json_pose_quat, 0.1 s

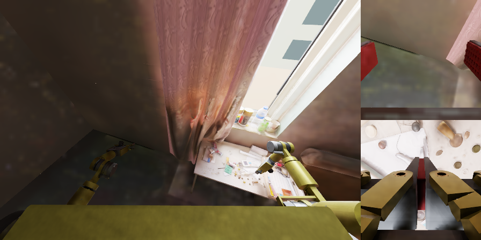R 411 -593 72, 1 1 -100, -66 76 0, 0. L 575 408 188, 76 -2 -65, 0 -100 2, 83. Base. Camera 58 0 973, 71 0 -70, 0 -100 1
{"right": {"position": [0.411, -0.593, 0.072], "rotation": [0.004, -0.350, 0.937, 0.002], "gripper": 0.000}, "left": {"position": [0.575, 0.408, 0.188], "rotation": [0.010, 0.909, 0.004, 0.417], "gripper": 0.083}, "base": [0.000, 0.000, 0.000]}

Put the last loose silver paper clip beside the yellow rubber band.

{"right": {"position": [0.407, -0.623, 0.064], "rotation": [0.003, -0.332, 0.943, -0.001]}}
